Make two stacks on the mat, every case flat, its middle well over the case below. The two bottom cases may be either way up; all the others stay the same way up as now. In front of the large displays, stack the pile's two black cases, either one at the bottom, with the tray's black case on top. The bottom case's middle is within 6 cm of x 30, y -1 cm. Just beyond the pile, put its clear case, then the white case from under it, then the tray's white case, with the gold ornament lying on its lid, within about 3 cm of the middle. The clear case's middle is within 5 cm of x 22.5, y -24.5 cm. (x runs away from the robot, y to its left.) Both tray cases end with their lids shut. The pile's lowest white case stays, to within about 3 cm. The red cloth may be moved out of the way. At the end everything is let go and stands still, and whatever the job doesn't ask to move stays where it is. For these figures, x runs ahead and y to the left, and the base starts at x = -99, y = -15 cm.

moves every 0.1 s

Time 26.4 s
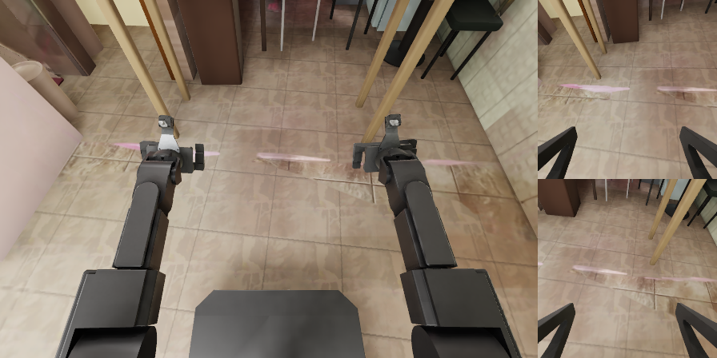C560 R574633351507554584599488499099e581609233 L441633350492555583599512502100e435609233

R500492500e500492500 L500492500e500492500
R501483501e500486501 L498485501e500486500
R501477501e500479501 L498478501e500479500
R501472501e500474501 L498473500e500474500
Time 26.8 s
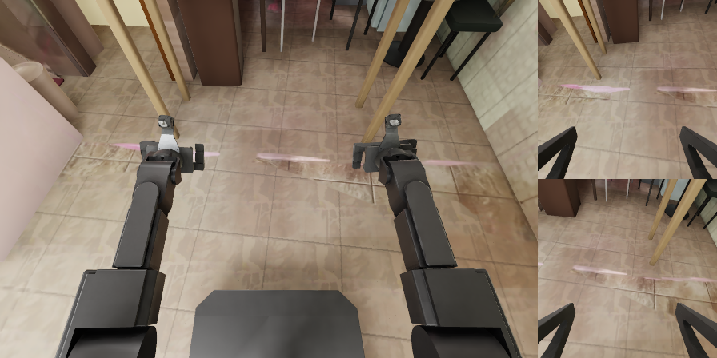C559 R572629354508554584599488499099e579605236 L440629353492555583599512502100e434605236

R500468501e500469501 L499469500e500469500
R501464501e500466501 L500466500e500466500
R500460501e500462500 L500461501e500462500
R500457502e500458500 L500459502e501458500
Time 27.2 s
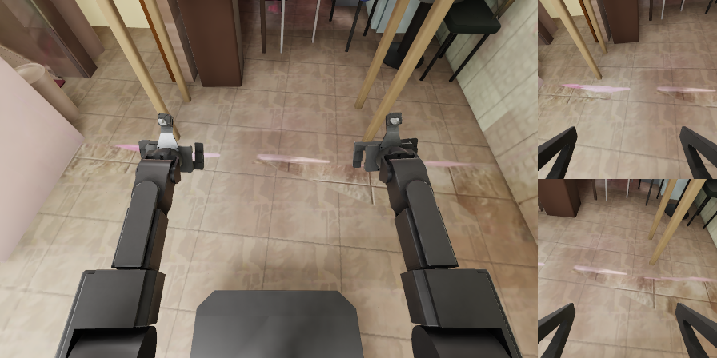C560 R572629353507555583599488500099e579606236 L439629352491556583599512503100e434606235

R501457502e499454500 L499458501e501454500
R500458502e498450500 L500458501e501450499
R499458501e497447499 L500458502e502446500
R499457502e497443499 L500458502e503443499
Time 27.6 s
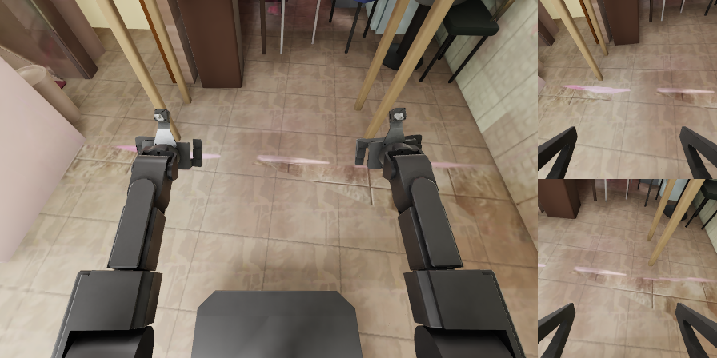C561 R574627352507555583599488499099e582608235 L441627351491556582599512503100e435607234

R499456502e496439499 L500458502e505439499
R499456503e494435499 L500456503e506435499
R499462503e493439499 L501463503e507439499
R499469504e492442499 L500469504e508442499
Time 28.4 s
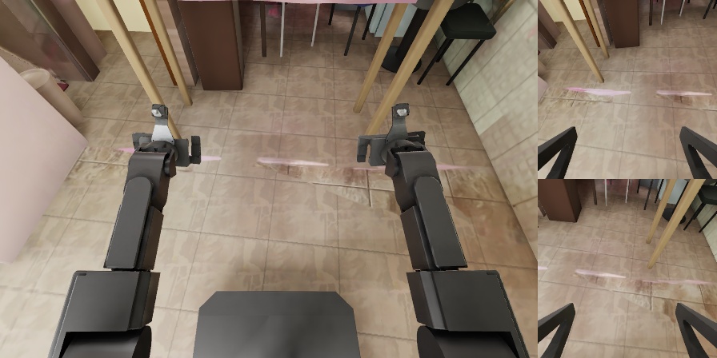C560 R574621351508555583599488498099e582605234 L441621351492555583599512502100e433605235

R499466503e492436498 L500467502e508436498
R499469503e492439499 L500470502e508439498
R499472503e492442498 L500473503e508442498
R499468503e491438498 L500469502e509438498
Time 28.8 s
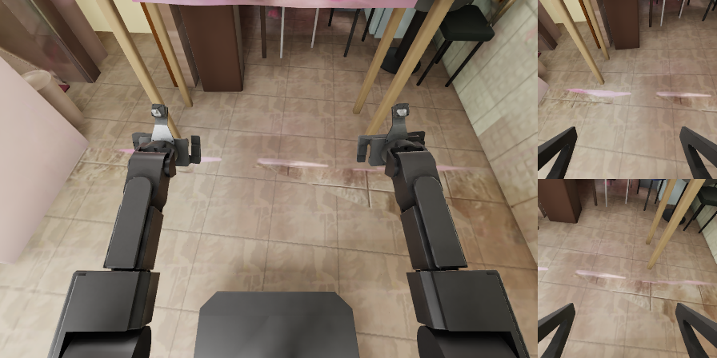C560 R571622349509554583599488497099e578606232 L438622350492555583599512501100e429606234

R500471502e491441498 L500472502e508441498
R500466503e491437498 L500467502e509437498
R501470502e492440498 L500471502e509440498
R500465503e491436498 L500467502e509436498
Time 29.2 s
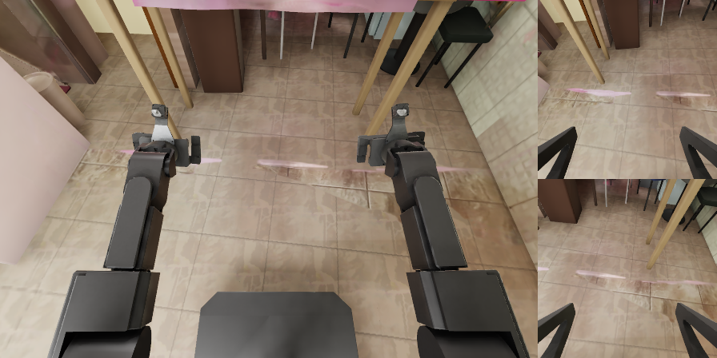C560 R572622353506555583599488500099e582605237 L439622351490555583599512504100e433605234

R500469503e491439499 L500470502e509439498
R500471503e491442498 L500473503e509442498
R500475503e491445499 L500476502e509445498
R501478502e492448499 L500479502e509448498
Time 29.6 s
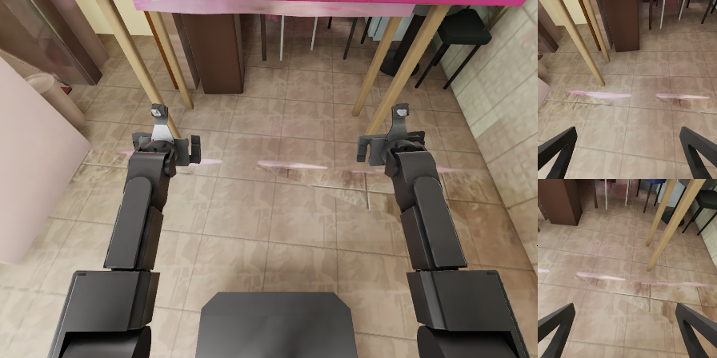C560 R570620356507554584599488500099e579604239 L436620355491554584599512503100e430604238

R501481501e492451499 L499482501e508451498
R500481501e492454499 L500484500e508454499
R500482501e492457499 L501483501e508457499
R500482501e493460499 L501483500e508460499
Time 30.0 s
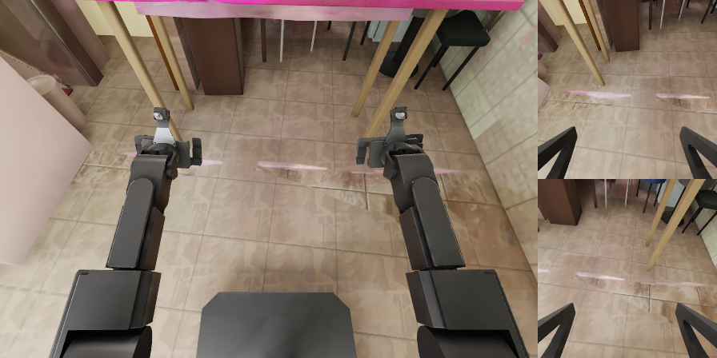C560 R571624350507554584599487500099e580605233 L438624349491555583599512503100e431605232

R500483500e493463499 L501483500e507463499
R500483500e493466498 L499483500e505465499
R501483500e495468499 L498484500e504468498
R501484499e496471499 L498484499e504471499
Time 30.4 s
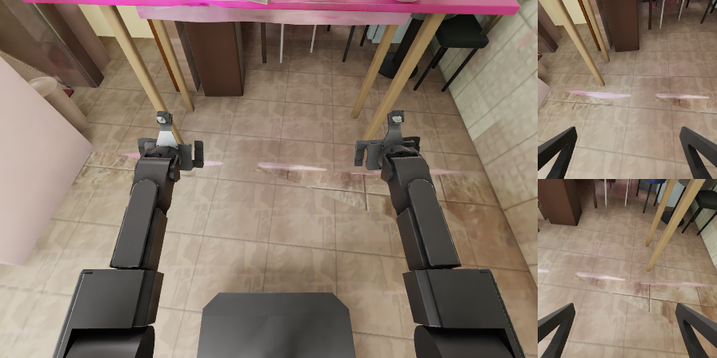C561 R573628350508554584599487499099e580607233 L440629350492555583599512502100e433607233

R500484499e497474499 L499484499e503474499
R500484500e498476499 L500483500e502476499
R500484500e499479500 L500484500e501479500
R500484500e499482500 L500484500e501482499
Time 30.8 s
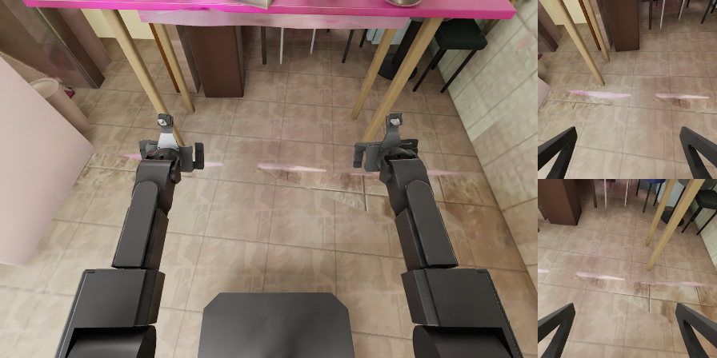C560 R575628353508554584599488499099e582605235 L441628352491555583599512503100e436605234

R500486500e499485499 L500487500e501485499
R500489500e499488500 L500489500e501488500
R500492500e500491500 L500493500e500491499
R500495500 L500495500
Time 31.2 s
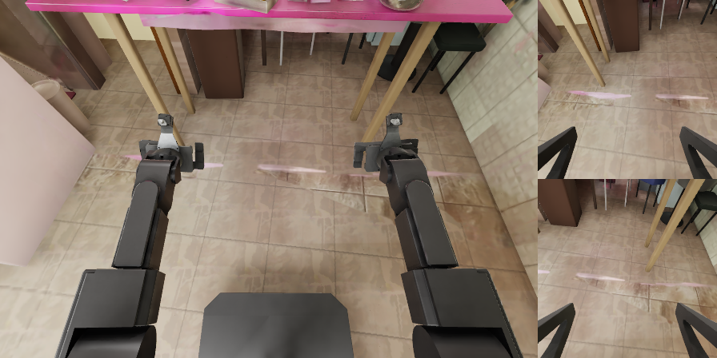C560 R573631350510554583599488496099e576608232 L439631353493555583599512500100e431608236

R500497501 L501498500
L501499500
hold
R498492494499496498491 L501505494499500500500
R496485489497492496491 L502511487497500500500
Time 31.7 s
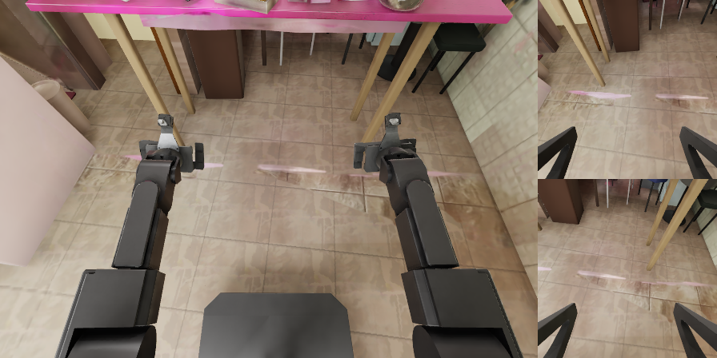C560 R571630349508556582599487499092e577607232 L439632352493556583599512500100e430608235

R497475486497489495495 L503518478495501499500
R497474483496488494500 L503521474494501499500
R494471480496486493500 L502520473494500499500
R490469479496485494500 L502519473494500498500
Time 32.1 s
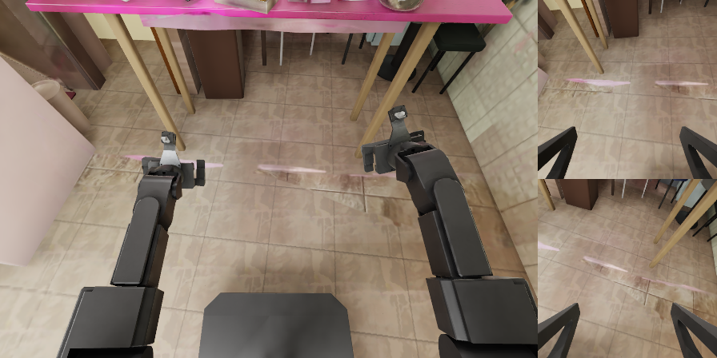C560 R570621342499563578597480517090e586605229 L439640343494563578599511499100e430608228

R492466477495484492500 L503522470494500498500
R491465476494483492500 L502524467493500499500
R490461474494481492500 L502527464492500498500
R490460474495481491500 L503527464492500498500
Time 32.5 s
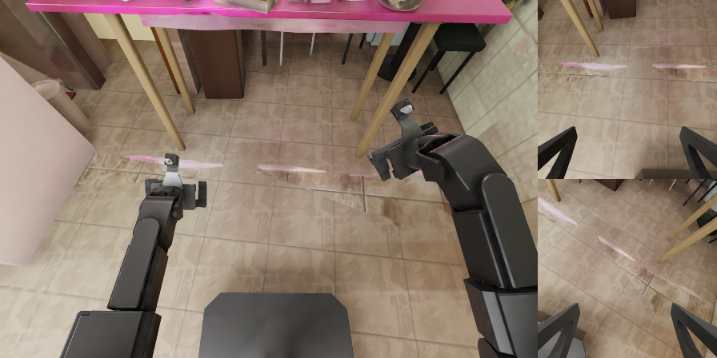C560 R567611331489574567588476542090e598599229 L440650330495571571600510497100e430608220

R491457475495480490500 L502528463492499498500
R489455476494479491500 L503529462492499498500
R491453476495479490500 L503531460491499498500
R491456473494479490500e547454527 L503533459490500498500
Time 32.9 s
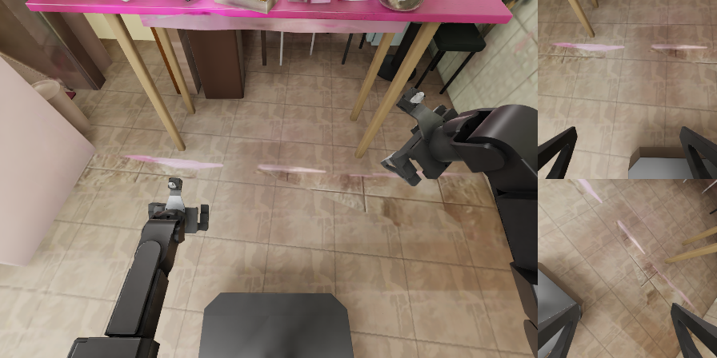C560 R563595320480583552570475567090e611588235 L441661316496578563600508497100e431607211

R490457472494479490500e557435532 L503534458490500497500
R494458471493478487500 L502536456489499498500
R493460470493478488500 L501536456489499498500
R492462470493478488500 L503535458490500498500
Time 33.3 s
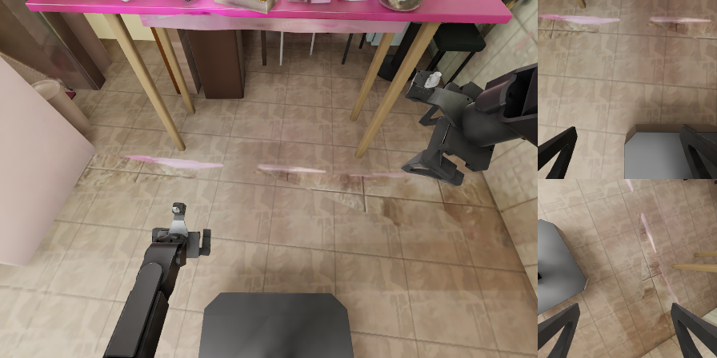C560 R558579309478591535544477587090e630559248 L441673301498585552600505496100e431606204

R494465470492480489500e525410530 L502534459490499498500
R496466471492481489500 L502533458490499498500
R498469472492482489500 L503531460490499498500
R496471473493483491500 L503530461490500498500
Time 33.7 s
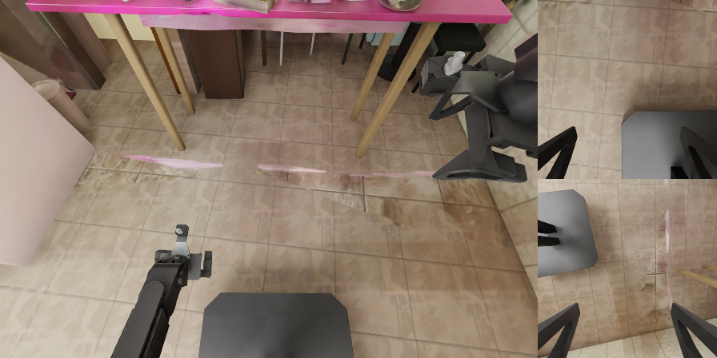C560 R555565298482597518517485597090e636529259 L441684288499591541600503496100e431605200

R498472475493485491500 L504528464491500498500
R498475476493486491500e494438509 L503527465492500498500
R498477479494487492500 L504525467492500498500
R497479480494488493500 L503524468492499499500
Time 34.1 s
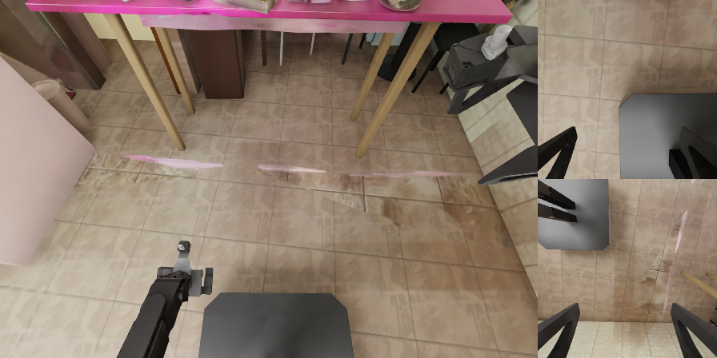C560 R554554289490599506497494600090e634507263 L441693277500595532600502496100e431604198

R495482482494489495500 L504521472494500499500
R497483484495490495500 L505519474494500498500
R499491491497494497500e493475501 L504512481496500499500
R500498496e496487500 L503506489
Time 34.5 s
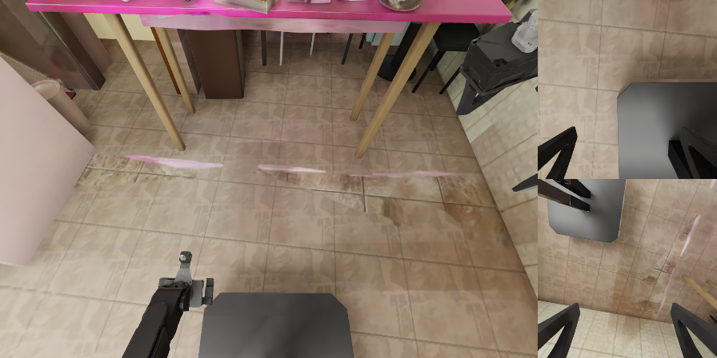C560 R553549285495600500486499599090e631496264 L441698271500596527600501497100e431604197

R501502498 L504502494
R500501498 L504502495
L504502495
R500501498 L504502495
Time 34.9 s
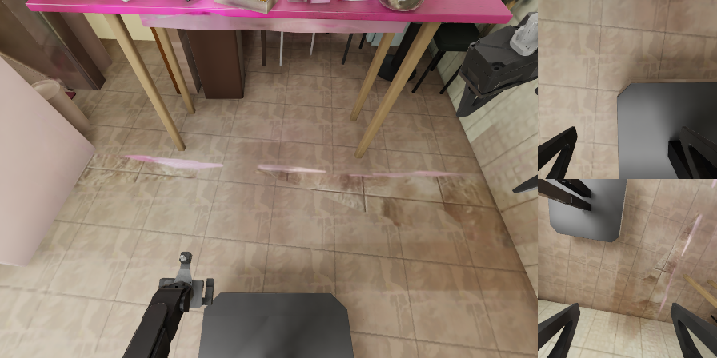C560 R553549285495600500486499599090e630496264 L441698271500596527600501497100e431604197

L503502495
L502501496
hold
hold
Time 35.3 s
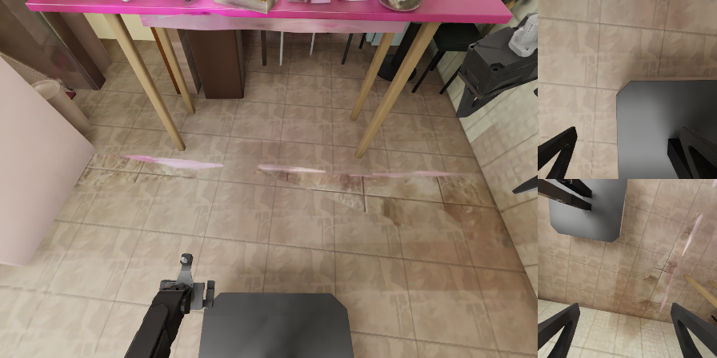C560 R553549285495600500486500599090e630496265 L442699269501596527600500496100e432604197

hold
B505499500
B510498501
B515498502
B519497502
B520497502
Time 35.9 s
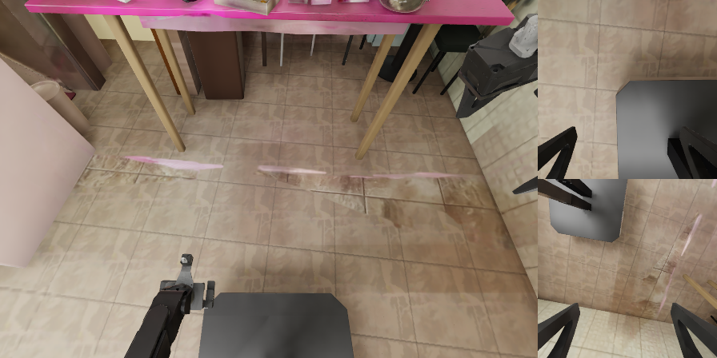C560 R554546285495600499483500599090e633493267 L444696267500596527600500499100e435601194

B520496502
B520496503
B520496503
B520496503
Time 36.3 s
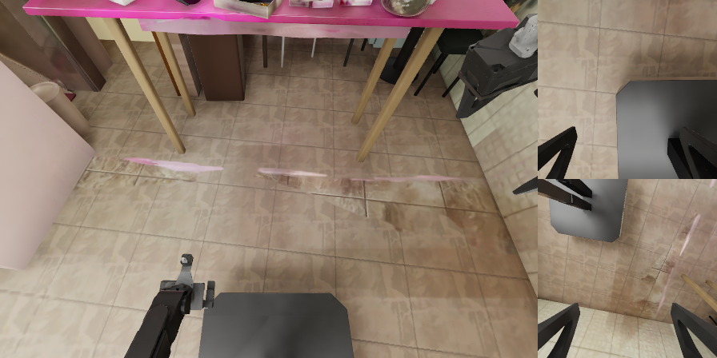C561 R557548287495600499483500599090e635494269 L446697269500596527600500499100e437602196

B520497503
B520497503
B520497503
B520496503
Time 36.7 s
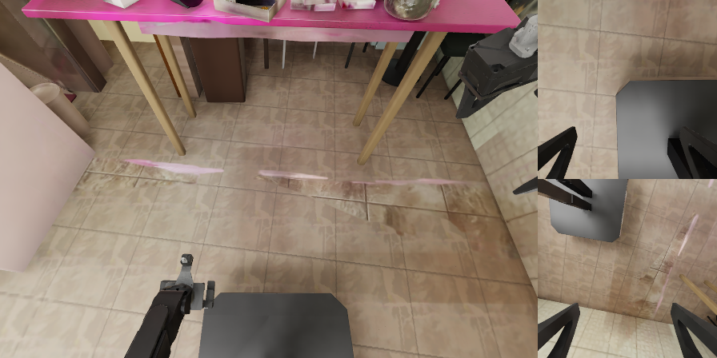C561 R554548287495600499483500598090e633494269 L444697268500596527600500499100e436602195

B520496502
B520496502
B520496503
B520497503
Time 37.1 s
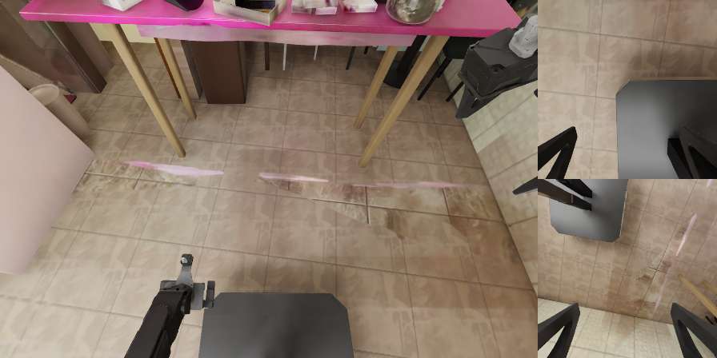C560 R554548286495600499483500599090e632494268 L444697267500596527600500499100e435602194

B520497503
B520497503
B520496503
B520496502
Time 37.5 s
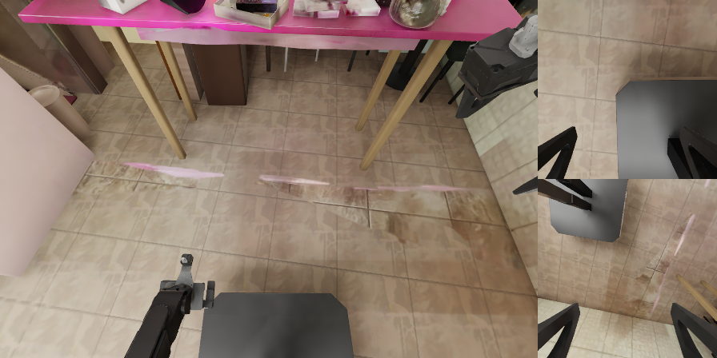C560 R555548287495600499482500598090e633494270 L445698267500596527600500500100e437602194

B520496502
B520496503
B520496503
B520496503
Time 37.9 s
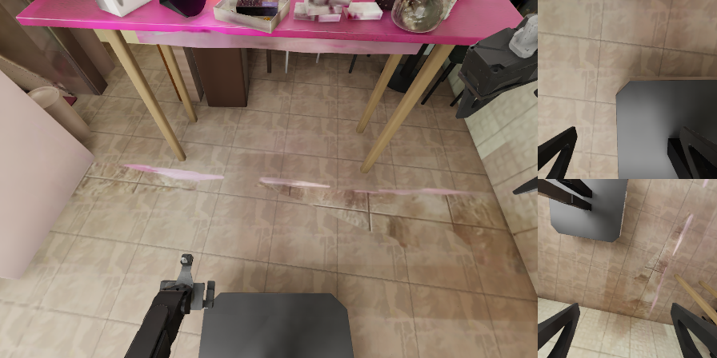C560 R554550288495600499482500598090e632496270 L443700269500596527600500500100e436605196

B520497503
B520497503
B520497502
B520496502
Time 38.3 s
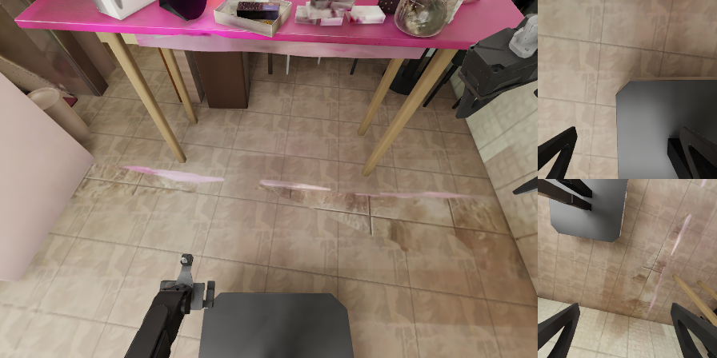C560 R551546287495600499482500598090e629492270 L441695268500596527600500500100e433600195

B520496503
B521496503
B521496503
B521496503
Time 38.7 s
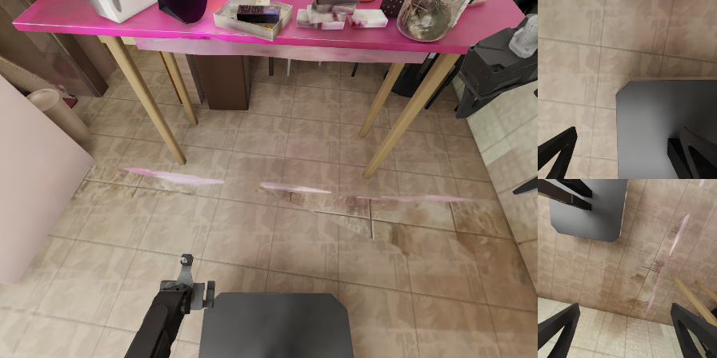C560 R555548287495600499483500599090e633494268 L444697268500596527600500499100e436602195

B520497503
B520497502
B520497502
B520496503
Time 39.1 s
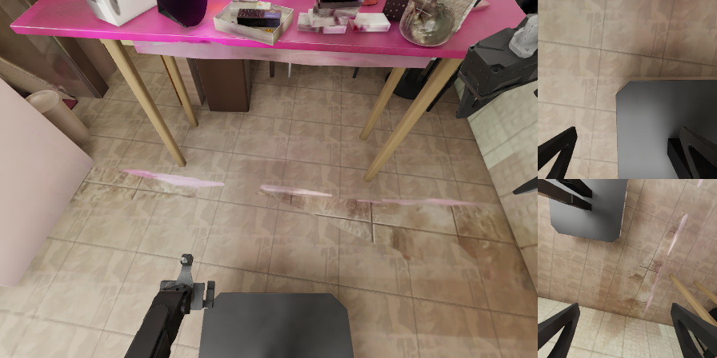C560 R556550286495600499483500599090e634496268 L445699268500596527600500499100e437604195

B520496503
B520496503
B520496503
B520496503
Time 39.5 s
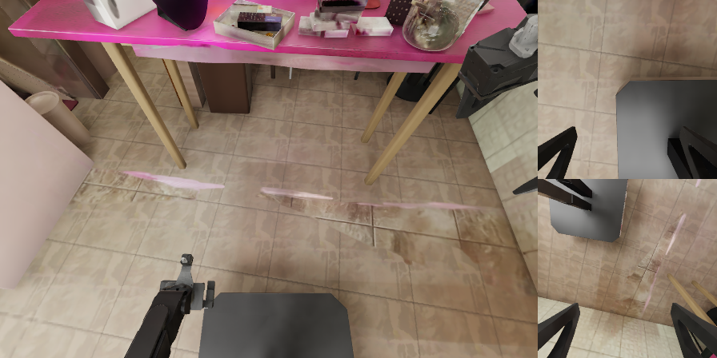C560 R553547290495600499483500599090e631493272 L442696272500596527600500499100e434601199

B520496503
B520497502
B520497503
B520497503
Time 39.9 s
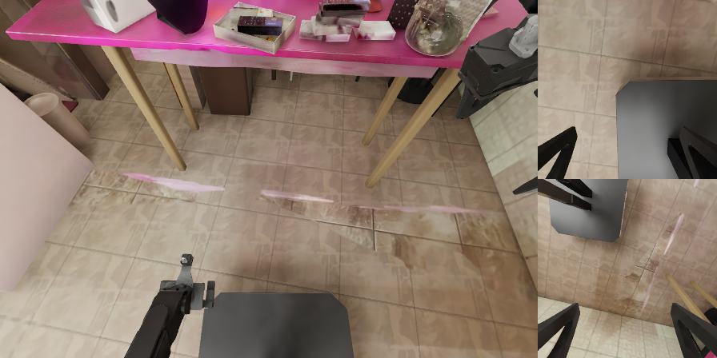C560 R554548288495600499482500598090e632495271 L444698269500596527600500500100e436603196

B520496503
B520496503
B520496502
B520496502
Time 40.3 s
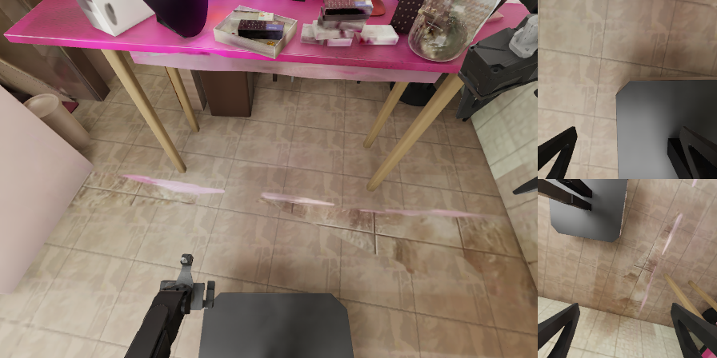C561 R554549286495600499484500599090e632495267 L444698269500596527600500498100e435603196

B520496503
B520497503
B520497503
B520497503
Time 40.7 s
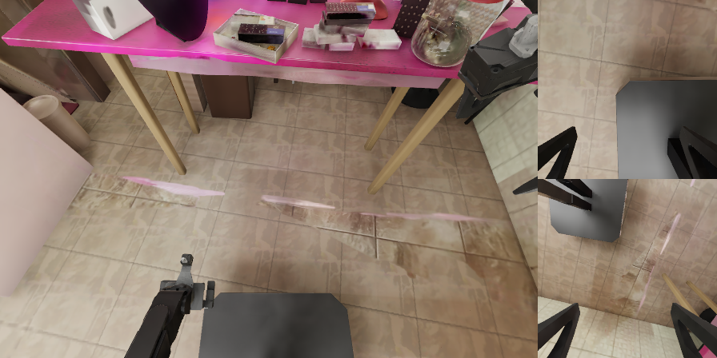C559 R554547290495600499483500598090e633493272 L444696271500596527600500499100e436601198

B520496503
B520496502
B520496502
B520496503
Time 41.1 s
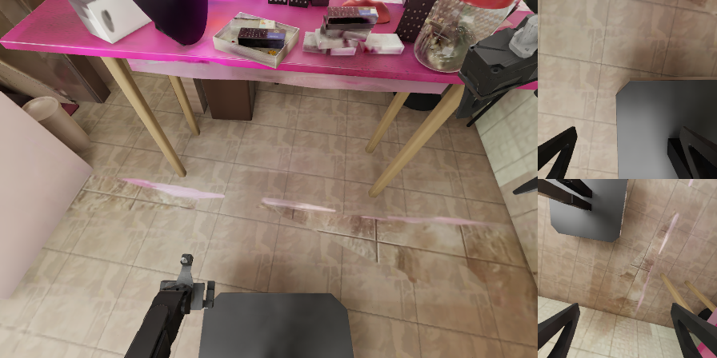C560 R550549289495600499483500599090e629495271 L440699270500596527600500499100e432603197

B520496503
B520496503
B520497503
B520497502
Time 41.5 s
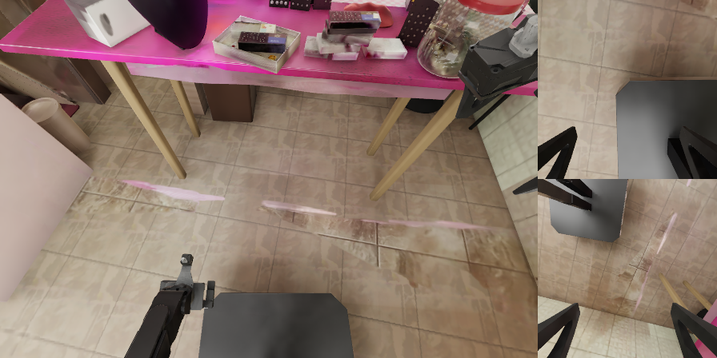C559 R556551290495600499483500599090e634498272 L445701271500596527600500499100e437606198

B520497502
B520496503
B520496503
B520496503
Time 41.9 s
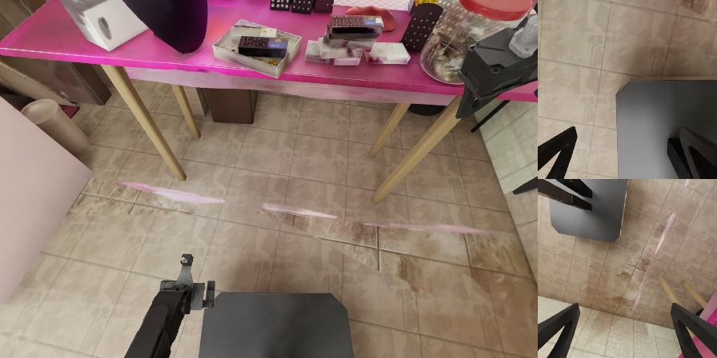C560 R556549286495600499483500599090e634495268 L445699267500596527600500499100e437604194

B520496503
B520496503
B520496503
B520497503
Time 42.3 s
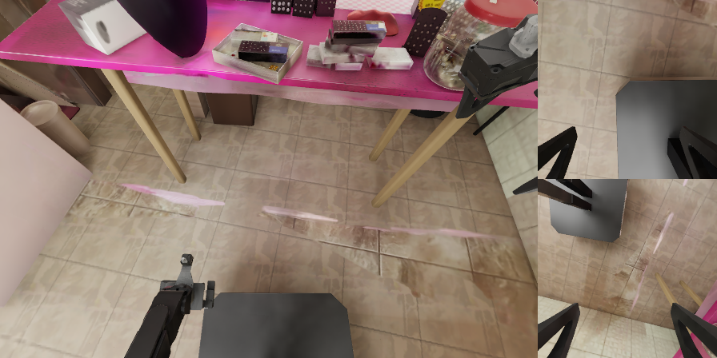C560 R555547287495600499483500599090e633494269 L444697269500596527600500499100e436602196

B520497502
B520497502
B520496503
B520496503
